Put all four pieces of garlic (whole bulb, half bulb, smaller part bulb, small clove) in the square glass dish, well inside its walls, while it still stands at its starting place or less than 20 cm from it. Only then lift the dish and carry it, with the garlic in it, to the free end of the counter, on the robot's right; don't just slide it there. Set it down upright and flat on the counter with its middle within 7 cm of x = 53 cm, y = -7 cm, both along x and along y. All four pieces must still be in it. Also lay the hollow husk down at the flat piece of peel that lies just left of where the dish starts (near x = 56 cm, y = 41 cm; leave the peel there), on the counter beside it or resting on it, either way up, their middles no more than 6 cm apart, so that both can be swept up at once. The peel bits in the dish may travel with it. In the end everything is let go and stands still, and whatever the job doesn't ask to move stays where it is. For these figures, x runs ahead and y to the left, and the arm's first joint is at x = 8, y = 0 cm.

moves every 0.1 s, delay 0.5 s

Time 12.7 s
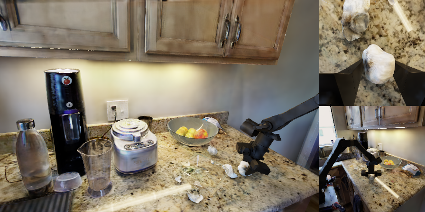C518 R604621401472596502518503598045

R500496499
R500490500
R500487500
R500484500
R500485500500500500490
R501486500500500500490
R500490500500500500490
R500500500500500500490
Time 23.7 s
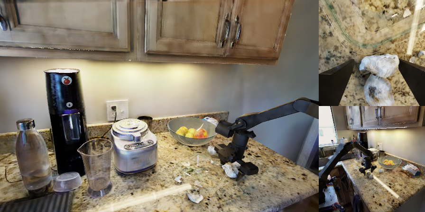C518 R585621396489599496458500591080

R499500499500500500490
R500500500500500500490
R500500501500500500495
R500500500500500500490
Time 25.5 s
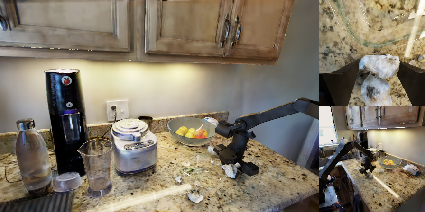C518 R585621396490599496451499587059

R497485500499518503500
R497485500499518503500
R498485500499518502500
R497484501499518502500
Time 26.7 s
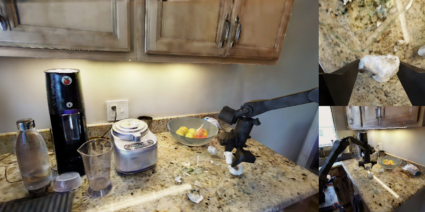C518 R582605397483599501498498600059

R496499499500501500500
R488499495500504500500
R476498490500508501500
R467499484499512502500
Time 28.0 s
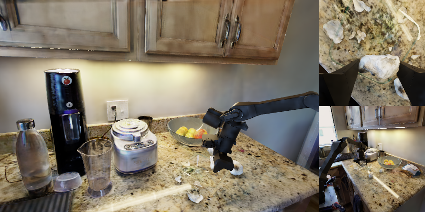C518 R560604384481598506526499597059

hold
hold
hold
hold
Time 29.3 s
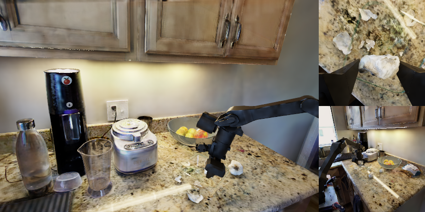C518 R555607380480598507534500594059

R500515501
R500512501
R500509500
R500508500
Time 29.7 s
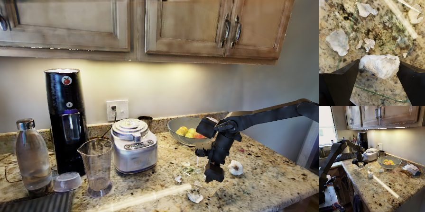C518 R555612380480598507534500594059

R499503501500500500514
R499500500500499500512
R499498500500499500508
hold
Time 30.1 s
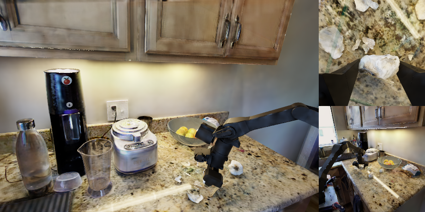C518 R555618380480598507534500594059

R500497500
R500495499
R500490500
R499485500
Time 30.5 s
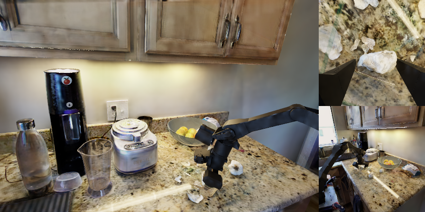C518 R555619381480598507534500594072

R500483500
R500484500
R500484500
R500484500
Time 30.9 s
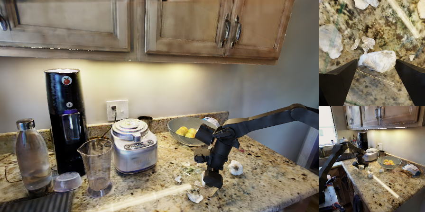C518 R555618381481598507534500594070

R500486499
R500485500501500501512
R499484499501500501512
R500490500500500500505
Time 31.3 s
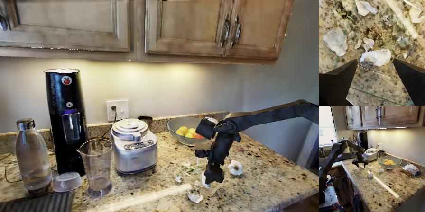C518 R555612381481598507534500594070

R500496500
hold
hold
hold
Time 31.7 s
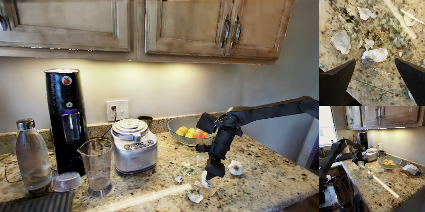C518 R555606381480598507534500594080

hold
R500500500500501500500
R504500503499505500500
R507501504499509499500
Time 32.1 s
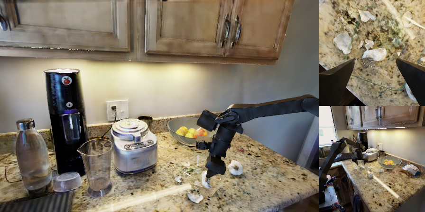C518 R555604381480598507534500594081

R511500507498514499500
R514501510498518499500
R517501511498522499500
R520501512497526499500
R522501514498528499500
R523500515498530499500
R525501514498532499500
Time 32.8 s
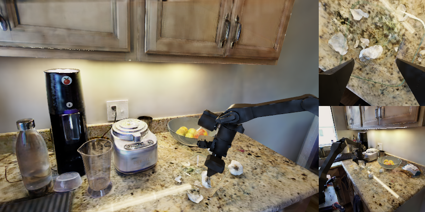C518 R558605383482598508546501589081

R526501513498533499500
R527502513499533499500
R527501513499532499500
R526501512499532500500
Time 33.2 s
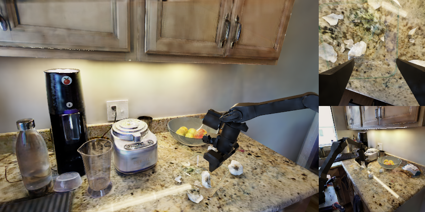C518 R566605387488599511575502566081

R526500511500531500500
R525500509501529499500
R522501508501526499500
R520500507501524500500
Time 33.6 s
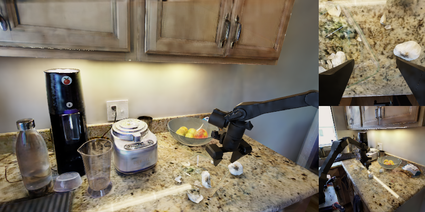C518 R575606392495599513596501527081

R517500505501521500500
R515500505501517500500
R510500503501512500500
R506499502500507500500
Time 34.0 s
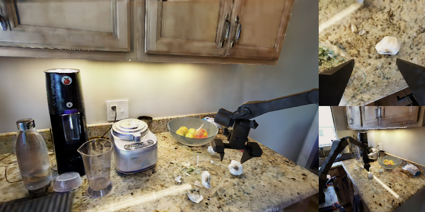C518 R585606396502599515599500486081

R503499501500503500500
hold
hold
hold
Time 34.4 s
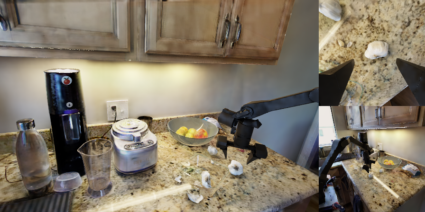C518 R591606399507599515592500460081

hold
hold
hold
R501506501
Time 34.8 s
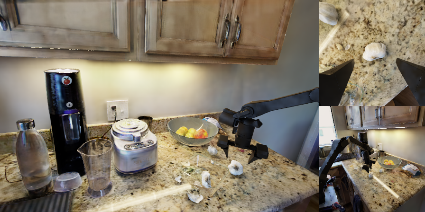C518 R592606399508599515590499457081

R500511501500499500500
R501515501500498500500
R501514501
R502512502
R501510502499499500500
R501510500
R500509500
R500507501
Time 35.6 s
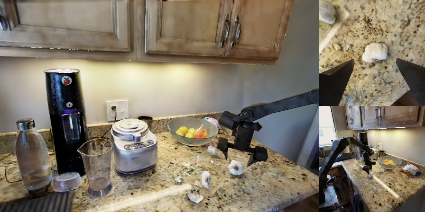C518 R592610399507598516591500458081

R501507501500499500500
R500506501
R501506501
R500506500
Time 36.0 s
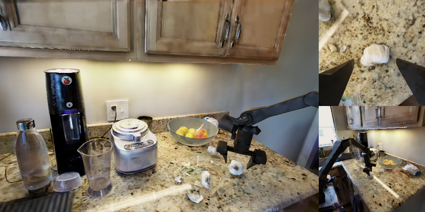C518 R593614400507599515591500459081

R500506501499499501500
R500505500
R501505500
R501505501
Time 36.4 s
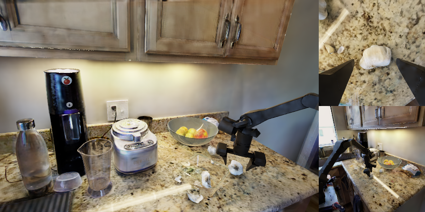C518 R593616400507599515592500460081

R501506500
R501506500500499499500
R500504500
R501504500
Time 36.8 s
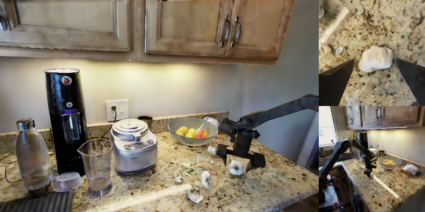C518 R593618400506599514592500461081

R500503501
R501504501
R500503501500500500495
R501502500500500500495
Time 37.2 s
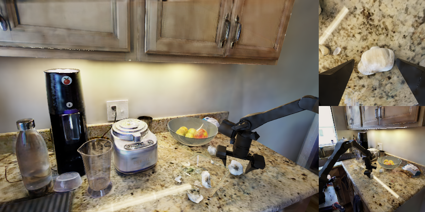C518 R593620400506599514592500461081

R500501500500500500490
R500501500500500500490
R500500500500500500490
R501500500500500500490
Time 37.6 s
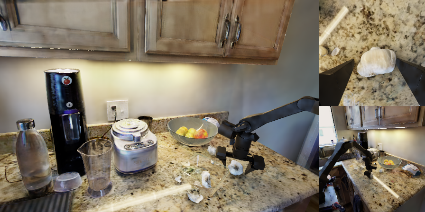C518 R593621400506599515592500461080

R500500500500500500490
R500500499500500500490
R500500500500500500490
R500500500500500500495
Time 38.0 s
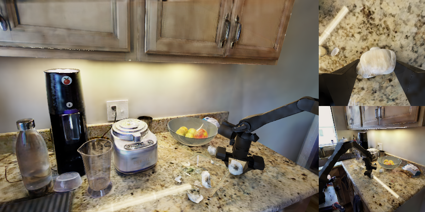C518 R593621400506599515592500462060

R500500500500500500495
R500501500500500500495
R500500500500500500505
hold
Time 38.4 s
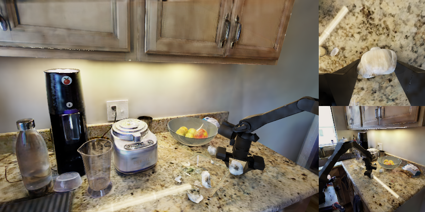C518 R593621400506599515592500461057

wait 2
R500498500
R500496500
R500490500
R500485500
R499485501
R499487501501493500500
R500485501503486501500
